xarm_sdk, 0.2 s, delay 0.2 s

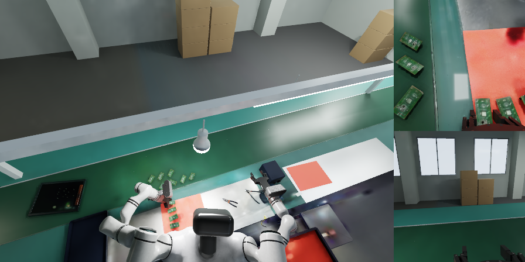R 419 -334 226, 93 24 -28, 25 -97 0, 64. L 286 212 31, 8 -36 -93, -98 -21 0, 37. Camera -78 63 1262, 62 -1 -78, 3 -100 3
right.set_servo_cartesian([419.5, -333.6, 226.4, -179.1, -73.8, 13.8])
right.set_gripper_position(850)
left.set_servo_cartesian([285.6, 212.2, 31.2, -180.0, -21.9, -77.7])
left.set_gripper_position(489)

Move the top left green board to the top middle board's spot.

left.set_servo_cartesian([286.2, 208.2, 22.6, -179.9, -21.9, -77.8])
left.set_gripper_position(0)
